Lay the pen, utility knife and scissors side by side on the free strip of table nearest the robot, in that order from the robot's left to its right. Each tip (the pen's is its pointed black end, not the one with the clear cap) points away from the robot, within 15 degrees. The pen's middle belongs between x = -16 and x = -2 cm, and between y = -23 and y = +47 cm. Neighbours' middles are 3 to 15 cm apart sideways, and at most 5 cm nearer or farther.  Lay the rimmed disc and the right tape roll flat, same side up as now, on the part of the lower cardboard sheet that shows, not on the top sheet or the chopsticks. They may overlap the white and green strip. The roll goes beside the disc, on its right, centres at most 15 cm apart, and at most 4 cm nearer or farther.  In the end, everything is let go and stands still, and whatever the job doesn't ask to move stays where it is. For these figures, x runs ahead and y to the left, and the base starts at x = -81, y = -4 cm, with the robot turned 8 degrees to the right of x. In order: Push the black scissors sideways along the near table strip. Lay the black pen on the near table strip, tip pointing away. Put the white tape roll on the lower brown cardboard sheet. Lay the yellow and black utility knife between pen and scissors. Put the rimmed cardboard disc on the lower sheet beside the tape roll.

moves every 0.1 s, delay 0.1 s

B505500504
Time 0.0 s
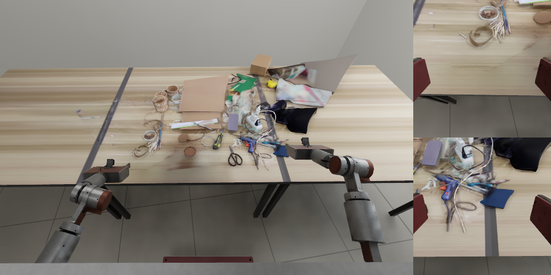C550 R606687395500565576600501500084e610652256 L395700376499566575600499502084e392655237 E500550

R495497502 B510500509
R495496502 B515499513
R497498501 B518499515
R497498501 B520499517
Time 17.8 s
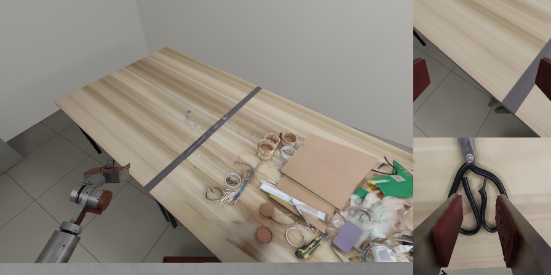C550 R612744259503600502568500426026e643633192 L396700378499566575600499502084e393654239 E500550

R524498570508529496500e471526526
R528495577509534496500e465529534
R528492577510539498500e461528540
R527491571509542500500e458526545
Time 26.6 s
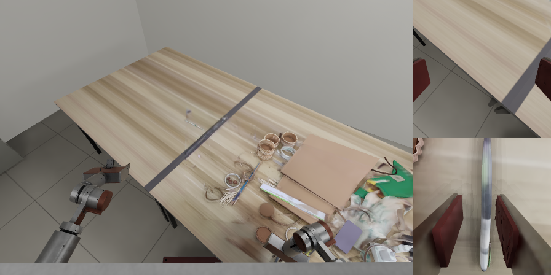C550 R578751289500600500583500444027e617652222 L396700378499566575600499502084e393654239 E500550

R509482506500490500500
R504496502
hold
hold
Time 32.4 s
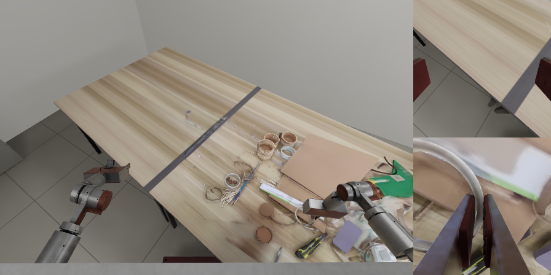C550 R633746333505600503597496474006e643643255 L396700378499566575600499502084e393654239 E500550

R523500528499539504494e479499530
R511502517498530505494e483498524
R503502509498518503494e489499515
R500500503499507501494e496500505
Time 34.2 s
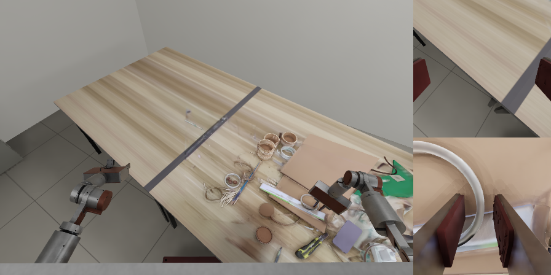C550 R642750344501600500569499427022e633642269 L396700378499566575600499502084e393654239 E500550

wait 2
R500490501
R500480501
R496472493500503500538
R495468485499506500538
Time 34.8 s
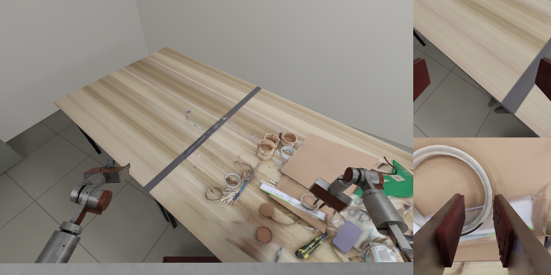C550 R640744345500600500568500427032e634643268 L396700378499566575600499502084e393654239 E500550

R497482488499504500519
R500496496
hold
hold
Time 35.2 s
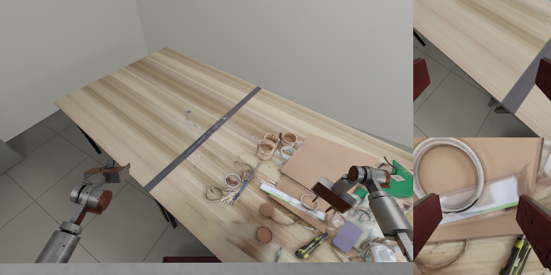C550 R639737342500600500565500424060e636644262 L396700378499566575600499502084e393654239 E500550

hold
R497504491500501500500e500503490
R488511469500504499500e500508469
R477518442500507498500e501512444
R469519423500508499500e501510428
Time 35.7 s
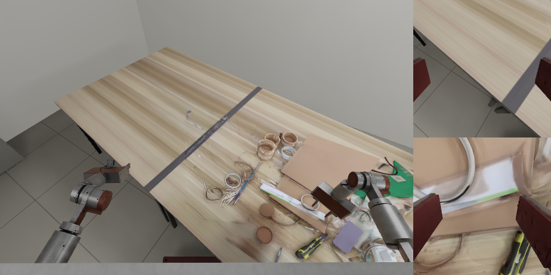C550 R635740333501600500561499420060e636645253 L396700378499566575600499502084e393654239 E500550

R463514416500508501500e500504423
R465507425499508501500e500499434
R476502451499505501500e500497458
R491501478e500498482
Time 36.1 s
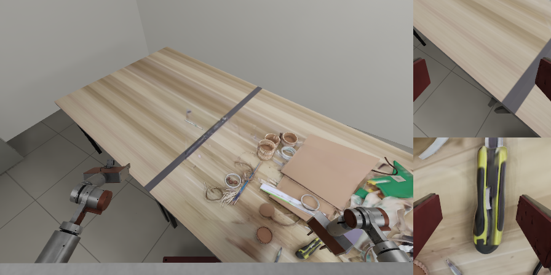C550 R621745302501600499550499414060e636647227 L397700378499566575600499501084e393654239 E500550

R499500496
hold
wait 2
R500506500
R499512500
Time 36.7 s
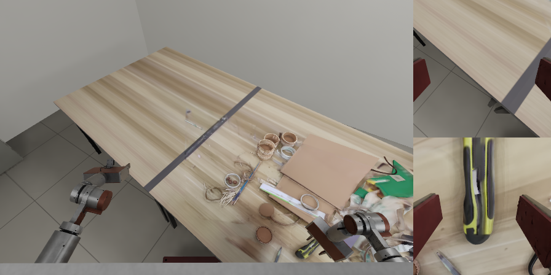C550 R620745300500600499550499413060e636647223 L396700378499566575600499502084e393654239 E500550

R500509500
R499509500
R499512500500501500500
R499508500
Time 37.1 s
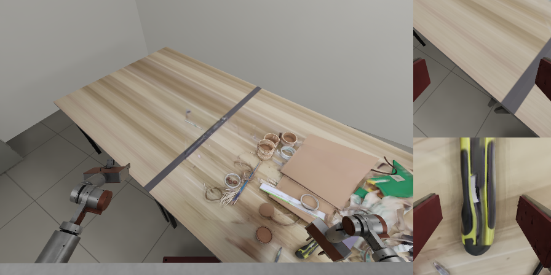C550 R621749300501600500549499413060e635647224 L396700378499566575600499502084e393654239 E500550

R500509501
R500513501
R499509500
R499506500
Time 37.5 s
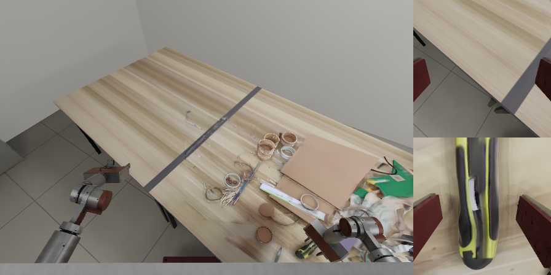C550 R621753300501600500549499413060e634648225 L396700378499566575600499502084e393654239 E500550

R500507501
R500507500
R500506500
R500505500
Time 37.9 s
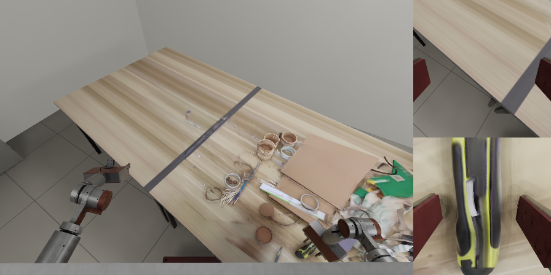C550 R621756300501600500549499413060e633648226 L396700378499566575600499502084e393654239 E500550

R499504500
R499502500500500500460
R500500500500500500460
R500500500500500500460
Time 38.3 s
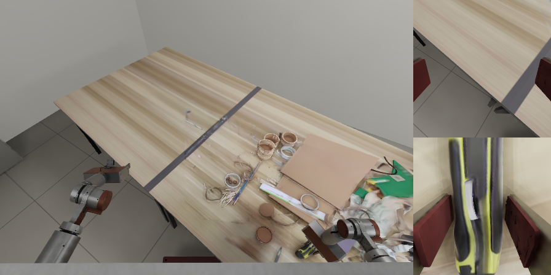C550 R620757300501600500549499413039e632648226 L396700378499566575600499502084e393654239 E500550

R500500500500500500465
R500500500500500500465
R500500500500500500465
R495500497
R490499495
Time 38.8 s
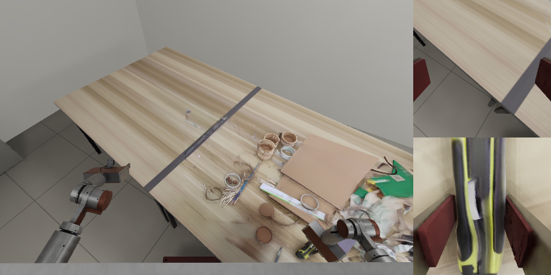C550 R620757300501600500549499413036e632648226 L396700378499566575600499502084e393654239 E500550

R487499494
R488499493
R488499493
R488499493
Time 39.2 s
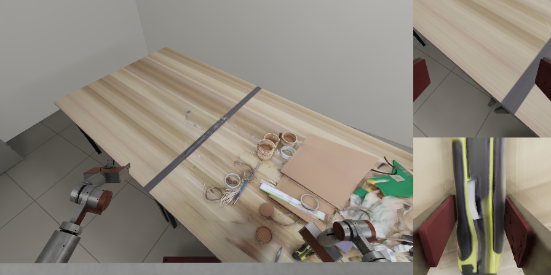C550 R615756298501600500549500413036e631649224 L396700378499566575600499502084e393654239 E500550

R493500495
R498495498
R500490500
R500474500
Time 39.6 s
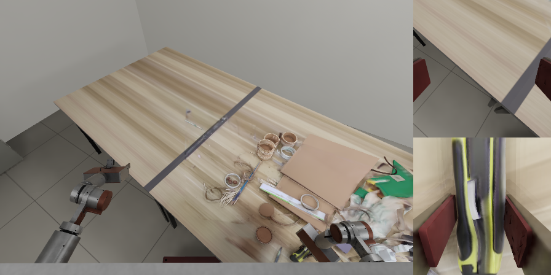C550 R612755296500600500549500413036e630649222 L396700378499566575600499502084e393654239 E500550

R500459500
R501474500
R501495499
hold
